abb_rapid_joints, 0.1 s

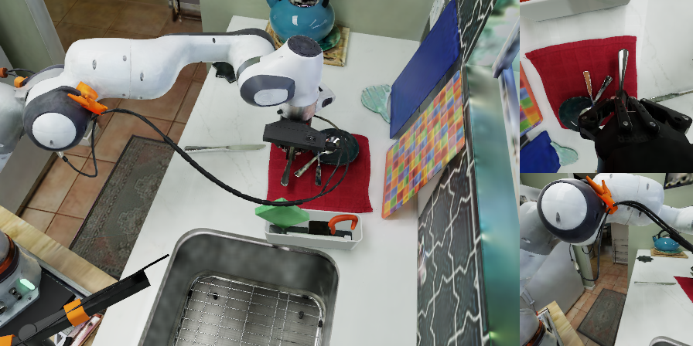R joints -25 46 -24 -62 20 104 -66, 586 -478 55, 0 1 -100, -31 95 1, 12. Camera -87 -782 958, 52 30 -80, 52 -85 1
MoveAbsJ [-25.0,46.0,-24.4,-61.6,19.7,104.5,-66.1], vmax, fine, tool0;
g_MoveTo 12.2;

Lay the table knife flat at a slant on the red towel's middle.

MoveAbsJ [-24.8,47.3,-24.2,-61.0,19.8,105.2,-65.5], vmax, fine, tool0;
g_MoveTo 0.0;
